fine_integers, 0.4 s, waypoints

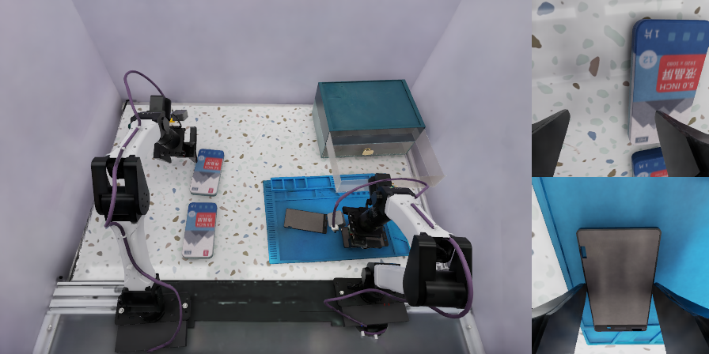R 164 -315 36, 1 25 -97, 100 -3 0, 69. L 466 244 73, 33 -19 -92, -16 -98 15, 86. Camera -158 30 957, 51 -6 -86, -8 -100 2
16420,-31540,3585,-21174,-20589,-2741,6935,46560,24444,7313,29147,-1919,5236,8640

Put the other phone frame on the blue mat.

16189,-31232,2110,-20860,-20587,-2582,5476,46510,24407,7313,29170,-1941,5206,8640
